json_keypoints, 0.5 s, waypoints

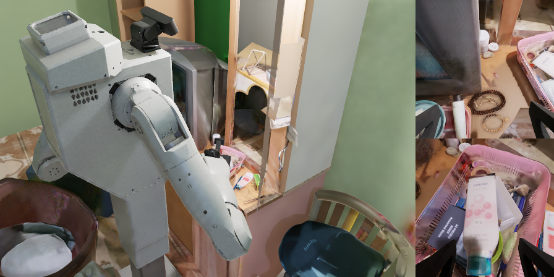R 421 19 92, 58 46 -67, 64 -77 2, 63. L 360 239 175, 79 -2 -61, -1 -100 1, 89. Camera -426 -1042 1155, 49 67 -56, 81 -59 0
{"right": {"points": [351.2, -36.8, 172.1, 394.5, 50.5, 90.7, 447.3, -13.2, 92.6]}, "left": {"points": [265.0, 241.8, 248.2, 359.3, 184.8, 175.9, 360.8, 294.2, 174.2]}}

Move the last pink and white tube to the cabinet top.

{"right": {"points": [358.2, -27.6, 147.7, 403.2, 57.0, 66.1, 451.6, -1.3, 67.6]}, "left": {"points": [263.8, 242.8, 246.2, 358.1, 185.9, 173.8, 359.6, 295.1, 172.2]}}
